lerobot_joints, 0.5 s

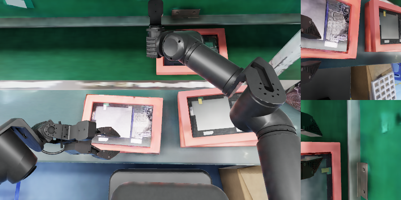R joints -74 -6 81 -51 -111 27 -53, 669 7 74, 58 0 -82, 0 -100 0, 45. L joints 48 76 31 -150 29 38 -49, 228 156 108, 2 -59 -81, -100 -3 0, 47. Camera 149 1 852, 30 5 -95, 2 -100 -4
{"right_j1.pos": -74.0, "right_j2.pos": -6.2, "right_j3.pos": 81.4, "right_j4.pos": -51.1, "right_j5.pos": -111.4, "right_j6.pos": 27.4, "right_j7.pos": -52.9, "right_grip.pos": 42, "left_j1.pos": 48.4, "left_j2.pos": 75.9, "left_j3.pos": 31.2, "left_j4.pos": -149.7, "left_j5.pos": 29.4, "left_j6.pos": 37.9, "left_j7.pos": -49.0, "left_grip.pos": 44}

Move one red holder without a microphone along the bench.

{"right_j1.pos": -74.0, "right_j2.pos": -6.2, "right_j3.pos": 81.4, "right_j4.pos": -51.1, "right_j5.pos": -111.4, "right_j6.pos": 27.4, "right_j7.pos": -52.9, "right_grip.pos": 41, "left_j1.pos": 48.2, "left_j2.pos": 79.8, "left_j3.pos": 29.4, "left_j4.pos": -149.0, "left_j5.pos": 28.4, "left_j6.pos": 34.9, "left_j7.pos": -49.8, "left_grip.pos": 42}
